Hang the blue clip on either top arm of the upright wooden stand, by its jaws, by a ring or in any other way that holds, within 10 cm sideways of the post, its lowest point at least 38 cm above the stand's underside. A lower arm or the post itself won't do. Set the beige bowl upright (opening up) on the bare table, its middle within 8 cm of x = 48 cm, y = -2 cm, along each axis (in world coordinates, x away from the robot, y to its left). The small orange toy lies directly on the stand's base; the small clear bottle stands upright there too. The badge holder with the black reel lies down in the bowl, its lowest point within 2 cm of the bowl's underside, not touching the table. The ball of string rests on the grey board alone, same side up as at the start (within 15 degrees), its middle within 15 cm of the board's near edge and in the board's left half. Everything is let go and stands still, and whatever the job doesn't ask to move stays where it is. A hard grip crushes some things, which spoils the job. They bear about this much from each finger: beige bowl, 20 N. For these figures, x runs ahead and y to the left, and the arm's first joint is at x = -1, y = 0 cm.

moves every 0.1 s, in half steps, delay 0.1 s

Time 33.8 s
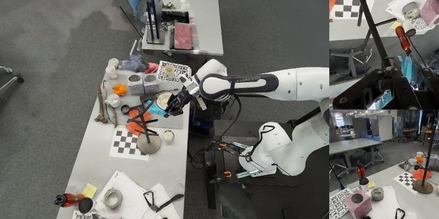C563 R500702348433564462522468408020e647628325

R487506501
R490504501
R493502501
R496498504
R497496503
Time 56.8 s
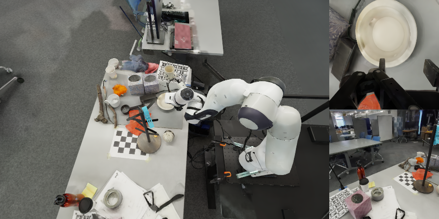C563 R514778410481591537566540436060e590646333

R565510646549468453500
R558520656549466450500
R555526664552466447500
R556538671554466443500
R555546677555466439500
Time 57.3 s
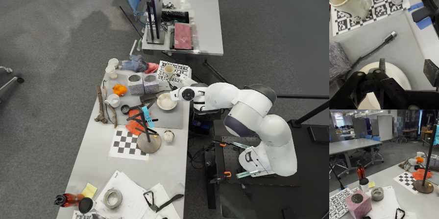C563 R530777435497580561588531463060e579654328

R548556665551468440500
R538562655548470443500
R523558623538476452500
R511550598532480460500
R498536564520486474500
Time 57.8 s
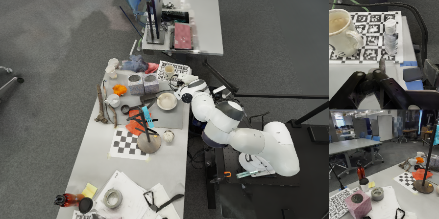C563 R542784460509560580598507483060e562680325

R492522542513490485500
R492512527507494493500
R495506518504496496500
R498506513
R499508511
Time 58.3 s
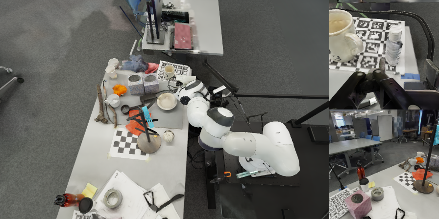C563 R542787465510553584599501488060e558692325

R501510510
R502510509
R504508507
R503504506
R501502504
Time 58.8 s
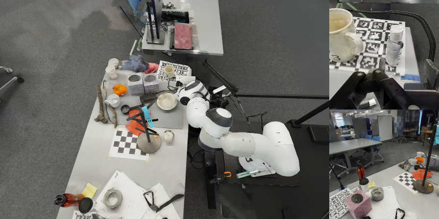C563 R542788466510553584599500488060e558694325

hold
hold
hold
hold
R499500496
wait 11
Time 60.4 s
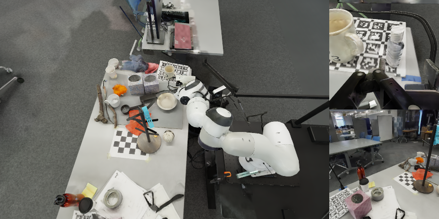C563 R542788467510553584599500489060e558694326

hold
R504500499
R506500500
R506502500
R506500500
hold
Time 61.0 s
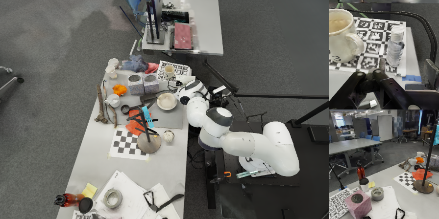C563 R542788467510553584599500489060e558694326

hold
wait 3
R500504508
R501510516
R500520533501500499500
R495528551504500499500
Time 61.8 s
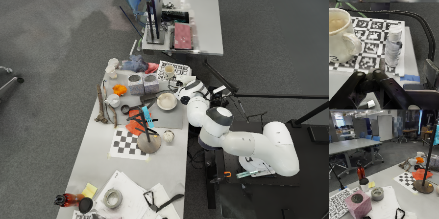C563 R543789467510553584599500488060e559694327

R493534566506498497500
R491540576507498496500
R492544577509496495500
R489546575509496495500
R488544565506496495500
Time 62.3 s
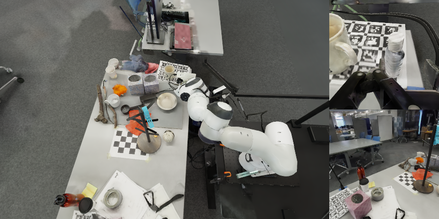C563 R544792476511553584599501486060e561697335

R489542556506496495500
R487536542504496496500
R489532532504496496500
R489528521504496496500
R490526512504496496500
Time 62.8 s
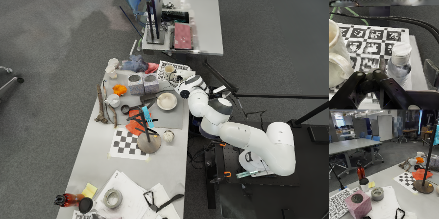C563 R544795484511552585599502487060e563701343

R491526508503496494500
R491526505503498494500
R493524507
R493524507
R494524505
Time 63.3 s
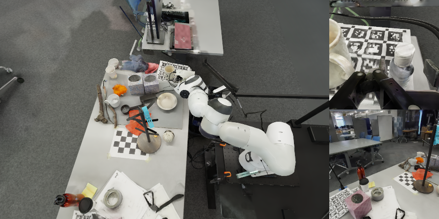C563 R543795485511551585599501487060e563702343

R498520504
R500510503
hold
R500492503
R500490503
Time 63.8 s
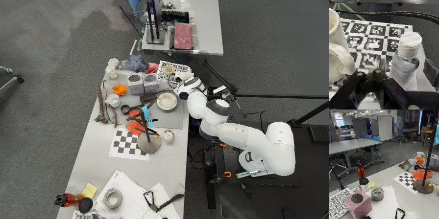C563 R543799485511551586599499488060e563706343

R501490501
R503492500
R501494499
R500498497
R499498496
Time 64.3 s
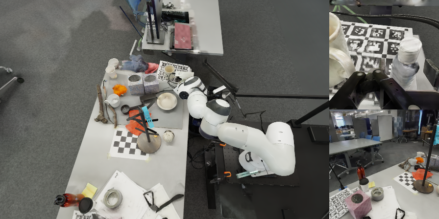C563 R543798486511550586599499488060e563706344

R499498496
R499498496
R499498496
R499498496
R502500496
R502500496
R502502496
R502502496
R502502496499500501460
R502502496499500501460
R502502496499500501460
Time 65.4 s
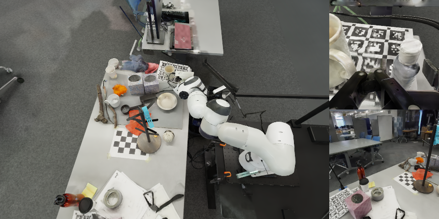C563 R542798486511550586599499488052e563705344

R502502496499500501460
R500502494499500501463
R499502496499498501467
R500502497500498500467
R500502497500500500468
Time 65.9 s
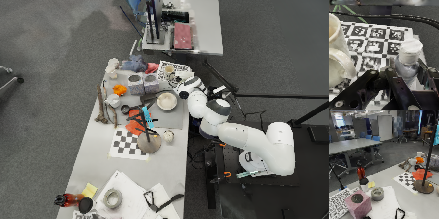C563 R543798485511550586599500488033e563705343

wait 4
R501490499
R500478497
R499450484
R498424474
R498416472
